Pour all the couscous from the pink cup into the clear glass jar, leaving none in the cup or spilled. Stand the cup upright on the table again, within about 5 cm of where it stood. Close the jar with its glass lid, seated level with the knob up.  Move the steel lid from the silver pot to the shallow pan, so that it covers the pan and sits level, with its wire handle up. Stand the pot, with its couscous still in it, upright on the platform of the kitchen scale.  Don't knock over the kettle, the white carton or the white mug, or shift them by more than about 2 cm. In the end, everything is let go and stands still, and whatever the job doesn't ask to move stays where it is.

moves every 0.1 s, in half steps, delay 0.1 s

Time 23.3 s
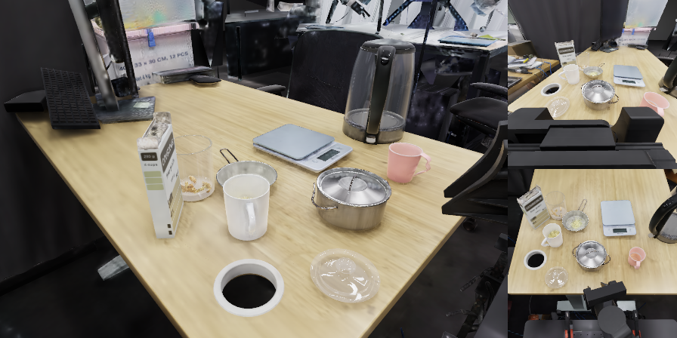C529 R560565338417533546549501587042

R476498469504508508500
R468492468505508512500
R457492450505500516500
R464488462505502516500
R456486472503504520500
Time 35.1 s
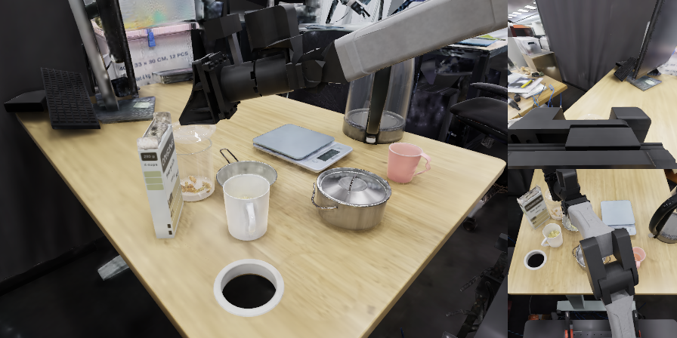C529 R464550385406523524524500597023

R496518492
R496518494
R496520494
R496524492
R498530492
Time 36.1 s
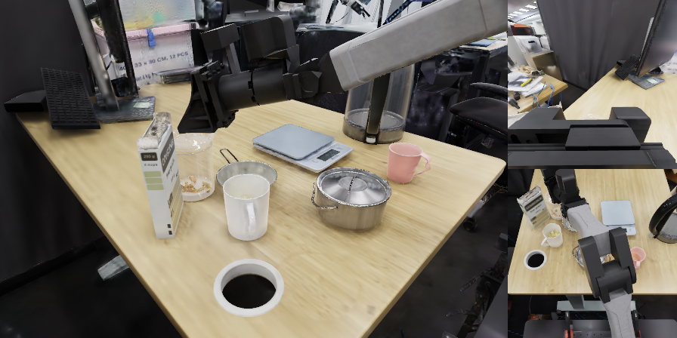C529 R463553385405523523524500597023

R500516492
R500514494
R500506500
hold
hold
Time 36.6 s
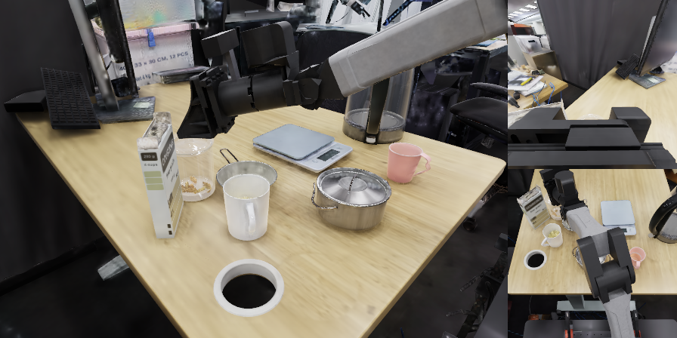C529 R463555384406523523524500597023

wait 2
R500500500498500500524
R500500500498500500524
R500500500498500500523
hold
R502504498
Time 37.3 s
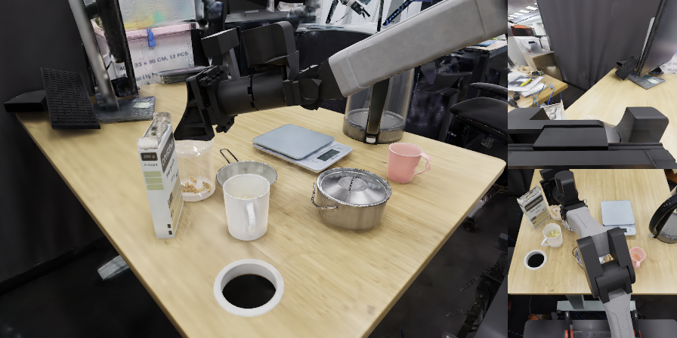C529 R462555384405522524524500597047

R502504498
R502504500
R502504500
R504484500502500500500
R506464500502500504500
R508442498504500508500
R508422498507500510500
R516402495505504512500
R524382493505506512500
R545390487496520508500
R565412482488532505500
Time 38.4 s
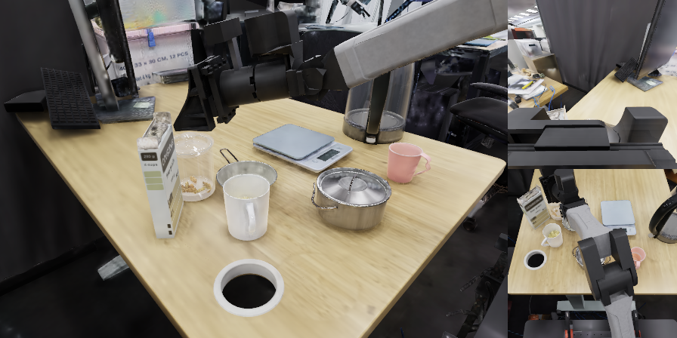C529 R464548383405520525526501597047

R579454478480542499500
R581486478476546495500
R583506483473550491500
R585512487471552492500
R588506489472554494500
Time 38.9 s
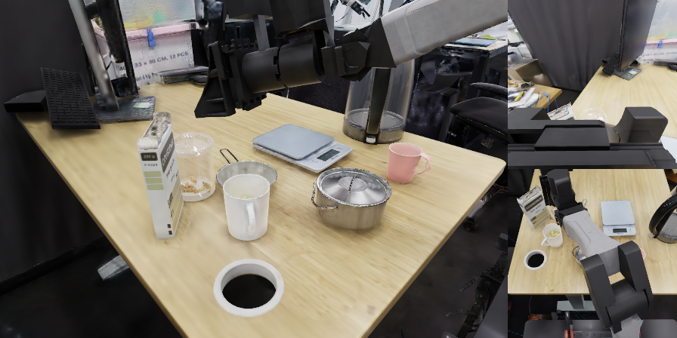C529 R478545378415528545550512586047

R589500487474556495500
R587496485476556495500
R587500481476556495500
R589504481476556495494
R591510479474556493494
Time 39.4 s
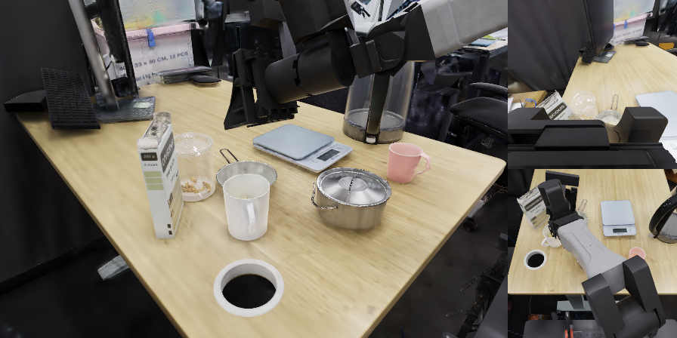C529 R489548374432540561572521566044

R593512479473556491500
R593512477473556491500
R591510475475554489500
R589504475475554491500
R583492473477554491495
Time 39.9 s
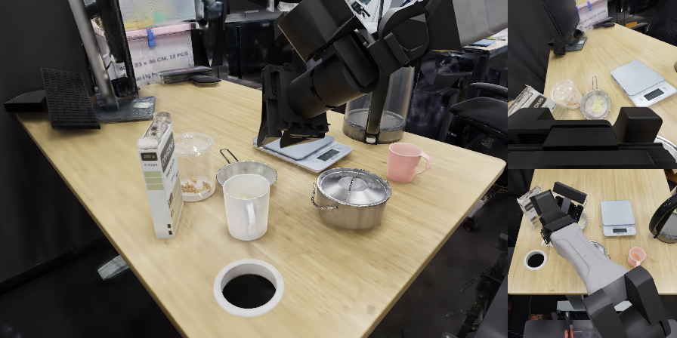C529 R505556368459557571591523534040

R579482474480556493495
R575480472482556493495
R575492472479556489500
R574506470479554483500
R576514470477554479500
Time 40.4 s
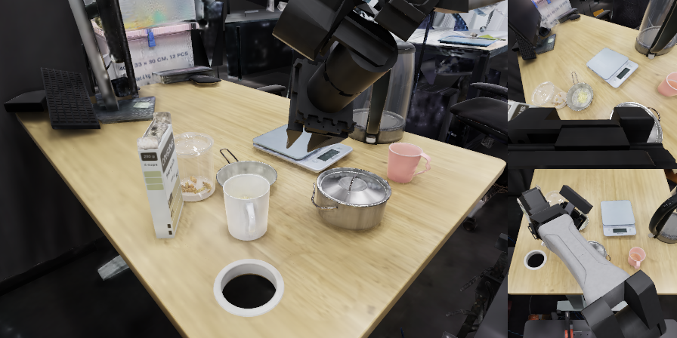C529 R513553363481567572597524504031

R578512468477554477500
R576504466479552477500
R576504470479554481500
R577508472477552483500
R563508479481538489500
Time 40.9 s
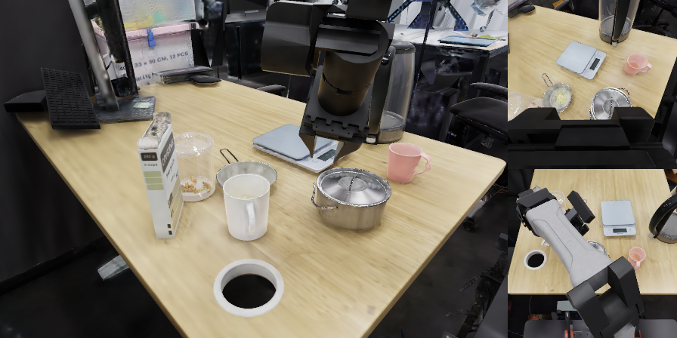C529 R524556358513577563594510468031

R549510489485528491500
R536510502490520495500
R527514509492516494500
R523516509492512494500
R520520505492510494500
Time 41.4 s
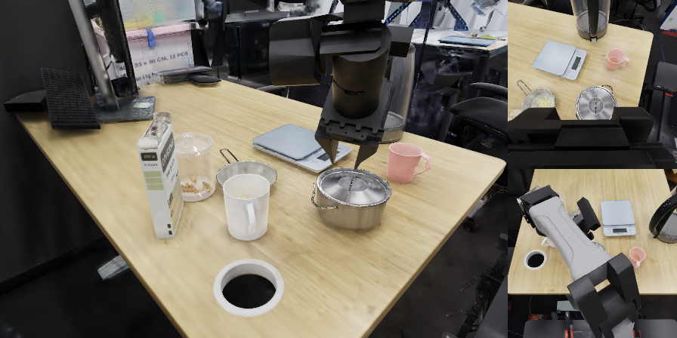C529 R531558358524579556590505456031

R520518503492508494500
R520518503494508494500
R518516505494508494500
R514514503496506494500
R510510501496504496500
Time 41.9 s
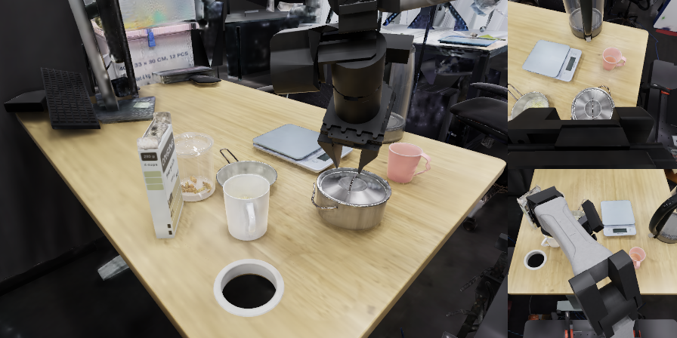C529 R532561359527580554588502452031

R508506500
R508504498
R508504498
R508502500
R508502500
R506502500
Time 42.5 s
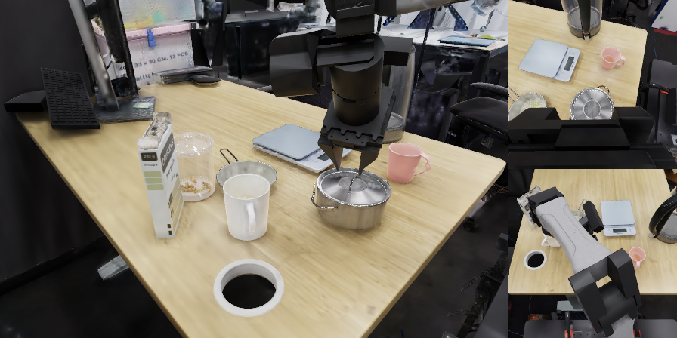C529 R533561359528580553587501451031

R504502500
hold
hold
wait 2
R507508514
R513516525500498500500
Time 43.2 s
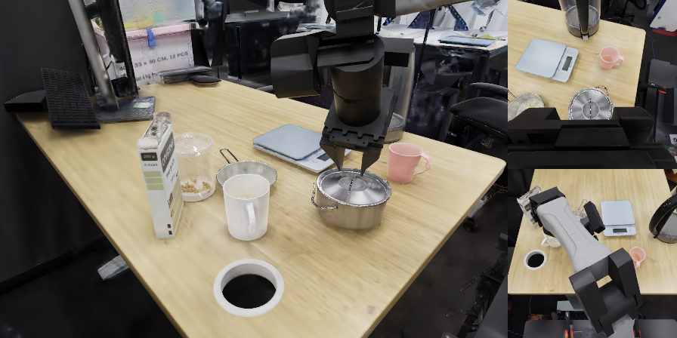C529 R534562359530580552587500451031

R513516525
R503510526502496506500
R493502522503494510500
R491498521505492512500
R491492519505494512500
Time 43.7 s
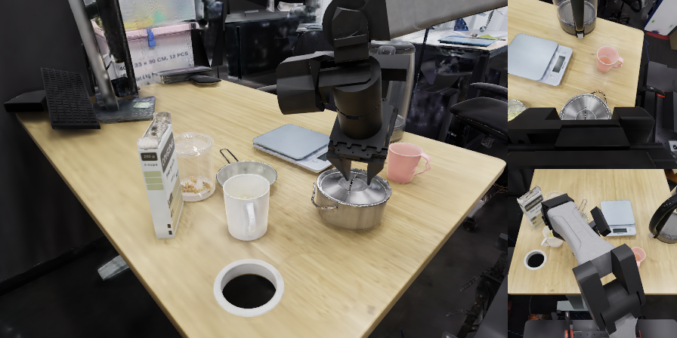C529 R538569363534580549587494450031

R491486517505494512500
R489484515505494512500
R491488515505496512500
R491492515505496512500
R491494513505498510500
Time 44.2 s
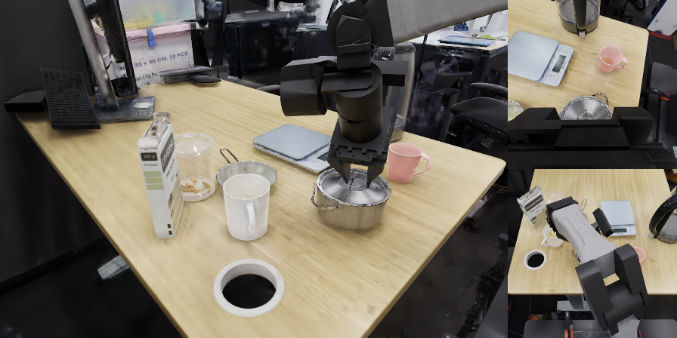C529 R539570364532580550588495452031

R491492511505498510500
R491492511504500508500
R491492511504500508500
R491492511504500508500
R491492511504500508500
R491494511504500508500
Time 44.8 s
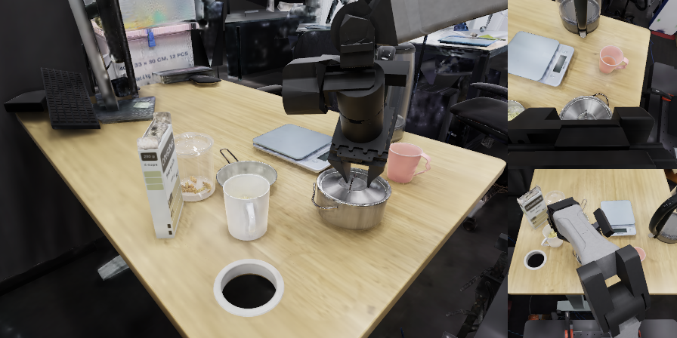C529 R539570365531581550588496453031

R490494509504500506500
R492494506504500506500
R494494504
R494494502
R496496502
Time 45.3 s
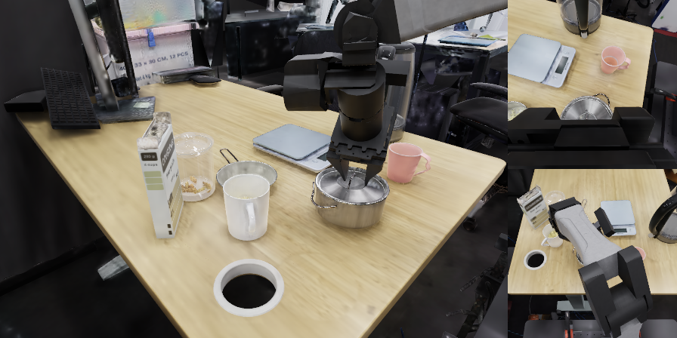C529 R538570366529581551588499452032

R500496500
R502496498
R504496498
R504496498
R504496498
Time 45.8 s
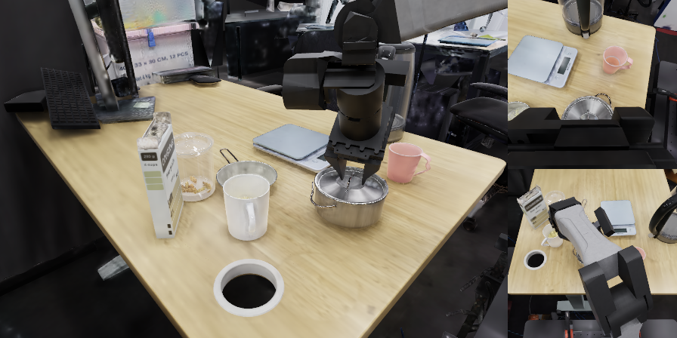C529 R537570366528581552588500452032

R506496496
R506496498
R506498498
R506498498
R504500498
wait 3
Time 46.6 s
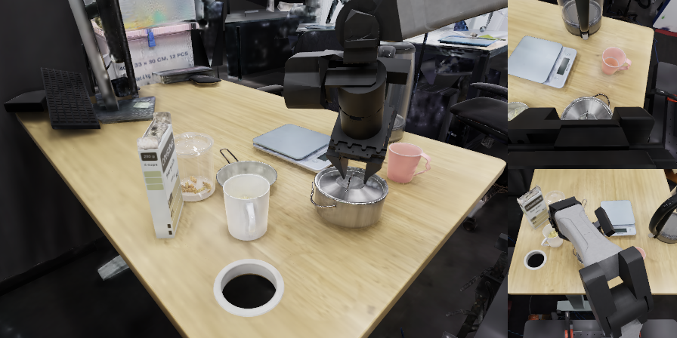C529 R538570366529581552588499452032

hold
hold
R498500500500500500468
R498500500500500500468
R498500500500500500481
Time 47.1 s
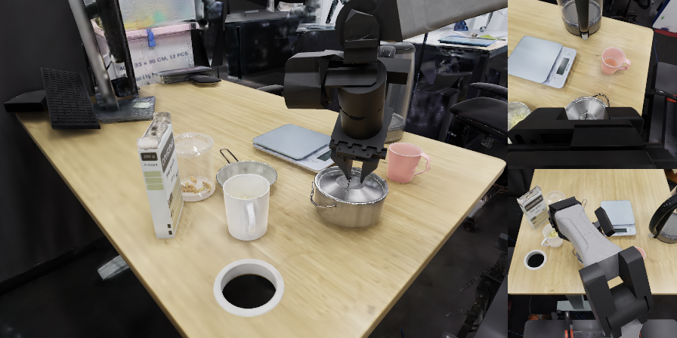C529 R538569366529581552588500452002

hold
hold
hold
R498490500
R498478500
R498464500
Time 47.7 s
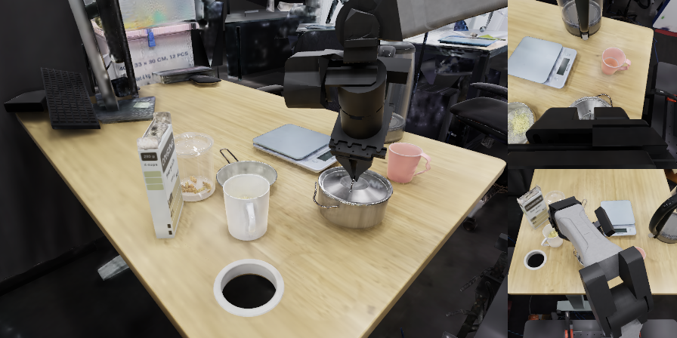C529 R538569366529581552588500452002

R500458500
R492454504500488498499
R486452507498474498499
R475462513498460496499
R469472518500450496499
